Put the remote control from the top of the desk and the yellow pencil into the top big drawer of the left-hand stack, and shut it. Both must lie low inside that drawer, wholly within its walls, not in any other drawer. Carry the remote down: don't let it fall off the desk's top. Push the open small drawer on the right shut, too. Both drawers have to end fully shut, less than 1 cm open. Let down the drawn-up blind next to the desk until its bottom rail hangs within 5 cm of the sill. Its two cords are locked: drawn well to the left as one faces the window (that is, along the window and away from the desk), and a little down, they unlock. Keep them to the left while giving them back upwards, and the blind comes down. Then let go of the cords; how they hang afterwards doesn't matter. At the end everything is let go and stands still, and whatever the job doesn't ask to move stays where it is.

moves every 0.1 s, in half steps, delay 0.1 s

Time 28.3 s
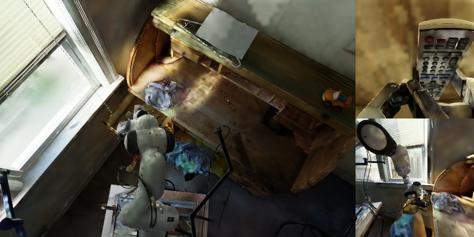C572 R423904382473593523435500424049e467755309

R499524503
R500524500
R500516500
R498508501
R499502503500500500518
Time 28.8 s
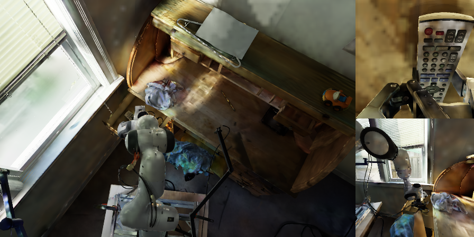C572 R423907382473593523435500424049e466757310

R499502503500500500518
R499502503500500500518
R500502500498500501511
R500458500
R501414502
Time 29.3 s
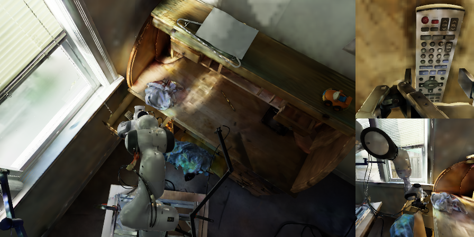C572 R423905383473593523435500424067e467753308

R503382495
R504388488
R512402485501500502489
R515402482501500502489
R518398479498500501484
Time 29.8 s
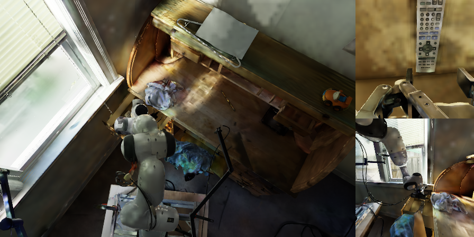C572 R425876382473593524435501424055e468733297

R519396481498500501492
R515396482498500501486
R519400481500500500492
R519400481500500500485
R517398482499500503492
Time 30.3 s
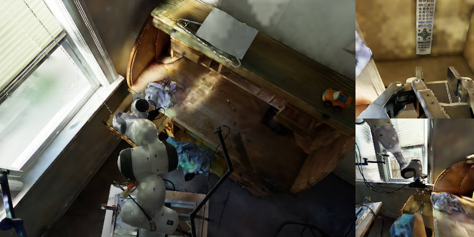C572 R430846379473593524434501424033e470716281

R510442486498498501494
R504484492
R497514497
R501506502
hold
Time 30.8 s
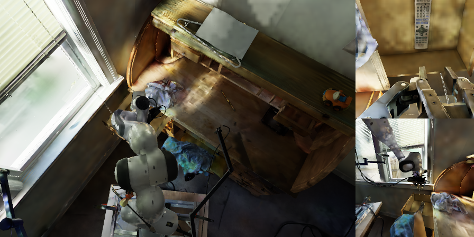C572 R431842378473593523435500424030e470711274

hold
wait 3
R517492507500506500500e503498497
R568470532498520501500e511494488
R638436559497538499500e521488476
R706400572496554499500e529484467
